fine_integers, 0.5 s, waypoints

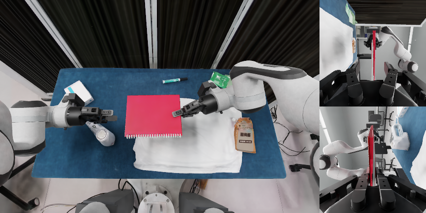R 414 -67 231, -37 93 1, 0 1 -100, 11. L 395 188 229, 7 -100 0, 0 0 100, 55. Camera 189 -5 858, 38 1 -93, 5 -100 1
41359,-6681,23114,-15432,-3021,2954,1104,39484,18802,22901,15726,507,545,5514

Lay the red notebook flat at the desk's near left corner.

41309,-6668,23094,-15428,-3014,2964,0,39986,11559,23142,15757,488,518,5500
